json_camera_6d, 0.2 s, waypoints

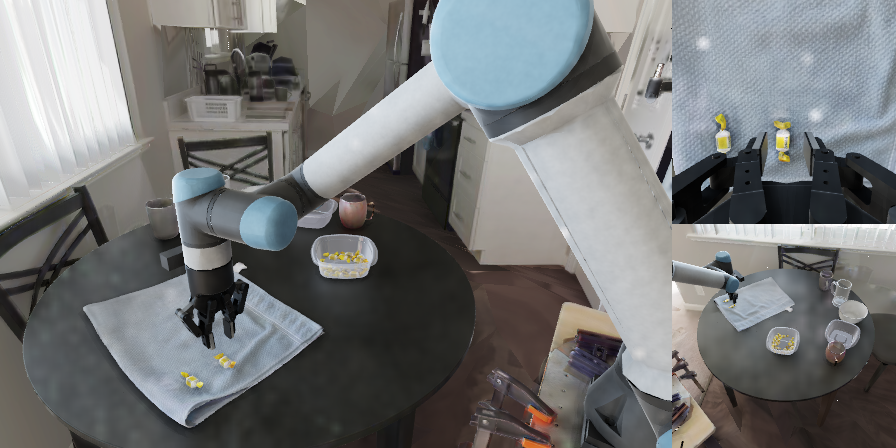R -212 199 723, -1 91 41, 65 -30 69, 32. Camera 551, 1 -91 -41
{"arm": {"position": [-0.212, 0.199, 0.723], "rotation": [-0.756, -0.275, 0.593, 0.654, -0.304, 0.693], "gripper": 0.032}}

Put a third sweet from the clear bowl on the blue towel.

{"arm": {"position": [-0.193, 0.167, 0.787], "rotation": [-0.757, -0.278, 0.591, 0.654, -0.304, 0.693], "gripper": 0.032}}
